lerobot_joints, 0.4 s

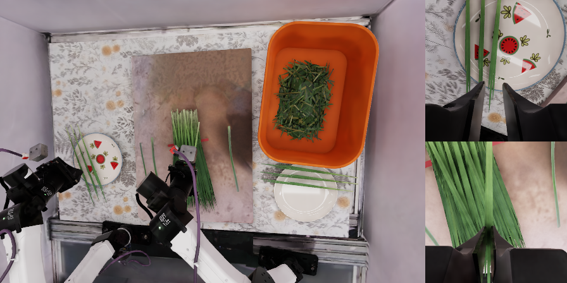R joints 53 123 116 -68 20 54, 296 44 123, 41 -2 -91, -4 -100 0, 7. L joints 27 79 63 -50 -3 -2, 251 445 124, 33 23 -91, 51 -86 -3, 21. Camera 477 -119 872, -10 14 -99, 9 -98 -15
{"right_j1.pos": 53.3, "right_j2.pos": 123.0, "right_j3.pos": 115.6, "right_j4.pos": -67.7, "right_j5.pos": 19.5, "right_j6.pos": 53.7, "right_grip.pos": 7, "left_j1.pos": 27.2, "left_j2.pos": 78.9, "left_j3.pos": 62.7, "left_j4.pos": -49.7, "left_j5.pos": -3.2, "left_j6.pos": -2.2, "left_grip.pos": 24}

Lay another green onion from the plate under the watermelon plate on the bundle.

{"right_j1.pos": 51.9, "right_j2.pos": 130.4, "right_j3.pos": 121.4, "right_j4.pos": -58.4, "right_j5.pos": 14.3, "right_j6.pos": 34.1, "right_grip.pos": 5, "left_j1.pos": 30.1, "left_j2.pos": 85.0, "left_j3.pos": 54.6, "left_j4.pos": -36.7, "left_j5.pos": 0.8, "left_j6.pos": 4.4, "left_grip.pos": 25}
